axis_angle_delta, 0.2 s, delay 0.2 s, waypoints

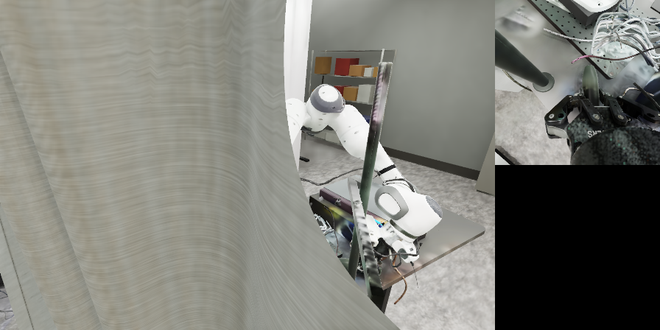R -291 203 26, 31 -41 -86, -68 -73 11, 40. Camera 404 704 728, -42 -83 -38, -89 45 0

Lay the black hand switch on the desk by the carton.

position: 0.1 -0.1 0.1; rotation: -0.33 -0.83 0.44 0.7; gripper: 0.6
